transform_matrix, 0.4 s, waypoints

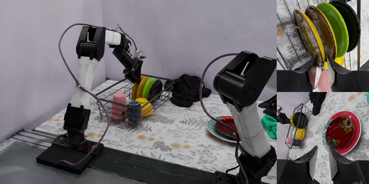R 253 -338 181, 83 49 -26, 15 -65 -75, 26. L 447 232 132, 29 -56 -77, -35 -81 46, 22. Camera -684 -224 579, 86 35 -38, 37 -93 0
right matrix: 0.537 0.147 0.831 0.253 -0.581 -0.650 0.490 -0.338 0.612 -0.746 -0.263 0.181; gripper: 0.026
left matrix: 0.890 -0.353 0.288 0.447 -0.141 -0.814 -0.564 0.232 0.433 0.462 -0.774 0.132; gripper: 0.022

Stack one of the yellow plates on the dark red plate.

right matrix: 0.537 0.144 0.831 0.253 -0.582 -0.650 0.489 -0.338 0.611 -0.746 -0.265 0.181
left matrix: 0.890 -0.353 0.289 0.447 -0.140 -0.814 -0.563 0.232 0.434 0.460 -0.774 0.131; gripper: 0.000
